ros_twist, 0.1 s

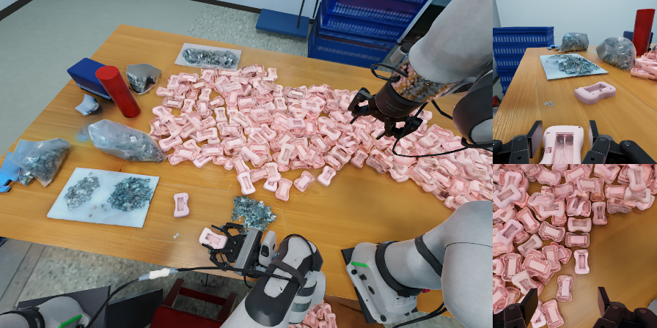R 331 -392 330, 17 -19 -97, -76 -65 0, 71. L 167 49 33, 53 81 -25, 84 -55 0, 57. Camera 64 4 710, 46 -15 -88, -16 -98 9

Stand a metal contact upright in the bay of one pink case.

right_twist: {linear: {x: 0.000, y: 0.000, z: 0.000}, angular: {x: 0.00, y: 0.00, z: 0.00}}
right_gripper: {position: 0.072}
left_twist: {linear: {x: 0.009, y: 0.011, z: 0.048}, angular: {x: -0.43, y: 0.25, z: 0.00}}
left_gripper: {position: 0.066}
